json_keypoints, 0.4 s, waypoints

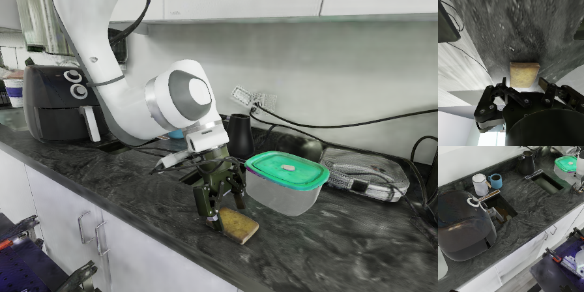R 375 -393 21, -4 -45 -89, 99 -11 1, 88. Camera 6 -535 336, 83 43 -35, 48 -87 8
{"arm": {"points": [380.0, -339.6, 128.4, 321.1, -387.6, 21.1, 428.3, -399.3, 21.6]}}

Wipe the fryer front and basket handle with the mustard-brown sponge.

{"arm": {"points": [380.5, -340.0, 126.6, 323.7, -388.8, 19.4, 426.9, -399.8, 20.0]}}
